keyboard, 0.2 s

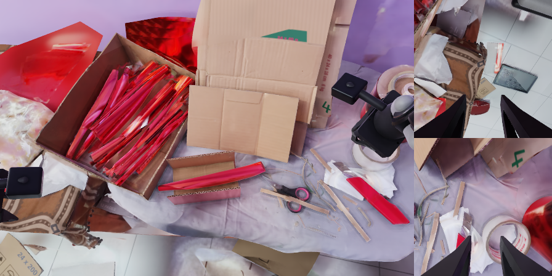R 248 537 252, -11 96 25, 70 -11 71, 29. L -386 463 108, 0 100 0, 16 0 -99, 35. Camera 664, -9 90 43, 99 10 0

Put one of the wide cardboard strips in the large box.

R> a10 f25 s2 i1 e4 j3 z2
